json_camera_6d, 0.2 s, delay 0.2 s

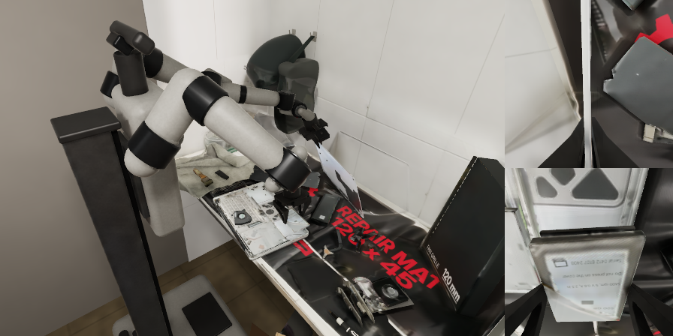R 139 169 1061, 10 90 41, 87 -29 41, 67. L 268 -91 1242, 40 76 51, -89 46 0, 4. Camera 802, 0 -83 -56
{"right": {"position": [0.139, 0.169, 1.061], "rotation": [-0.485, -0.318, 0.815, 0.868, -0.286, 0.405], "gripper": 0.067}, "left": {"position": [0.268, -0.091, 1.242], "rotation": [0.231, 0.453, -0.861, -0.887, 0.461, 0.005], "gripper": 0.004}}

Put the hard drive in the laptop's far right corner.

{"right": {"position": [0.134, 0.173, 1.067], "rotation": [-0.461, -0.323, 0.827, 0.882, -0.273, 0.385], "gripper": 0.051}, "left": {"position": [0.268, -0.091, 1.242], "rotation": [0.231, 0.453, -0.861, -0.888, 0.461, 0.005], "gripper": 0.000}}
